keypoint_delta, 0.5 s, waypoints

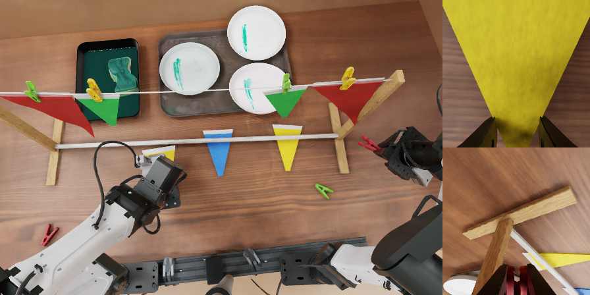R 389 722 234, -23 90 36, -55 18 -81, 14. L -146 806 151, 2 95 32, 98 -8 16, 30. Camera 853, 0 95 32, 100 0 0

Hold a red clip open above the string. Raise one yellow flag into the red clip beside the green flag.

R454406487447464524483472546 L496503467473465566504461574
